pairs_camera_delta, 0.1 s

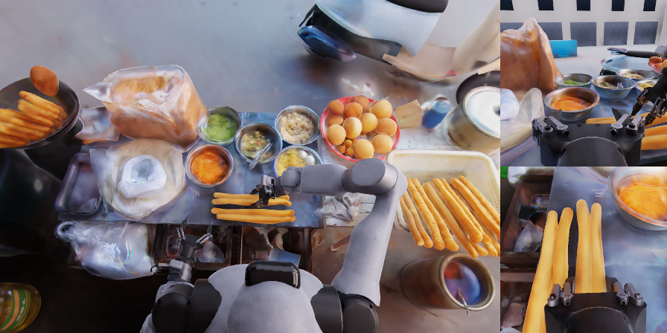R 6 150 1296, -53 33 78, 2 -92 40, 53. L -194 200 1109, 19 -75 63, 98 18 -9, 90. Camera 1264, 0 -44 -90

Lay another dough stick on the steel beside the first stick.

R: position x=-1 y=+2 z=+4 rotation rx=-0.2 ry=-0.1 rz=+0.4 grip=-4 | L: position x=+0 y=+0 z=+0 rotation rx=+0.0 ry=-0.1 rz=+0.0
